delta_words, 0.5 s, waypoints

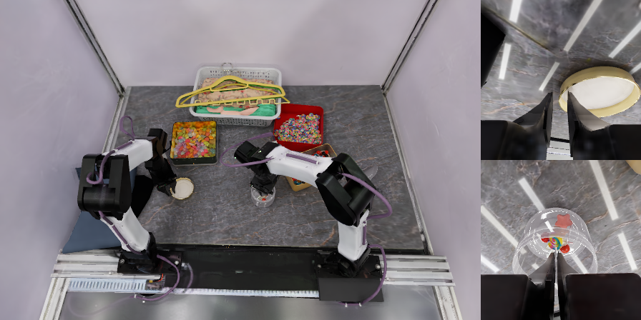R 38 941 417, 12 97 22, 86 1 -51, 1. L -292 970 440, 0 100 0, 91 1 42, 15. Camera 989, -4 87 50, 100 4 0

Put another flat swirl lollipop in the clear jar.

R up 1 tipaway 0 open 15 L right 0 close 1
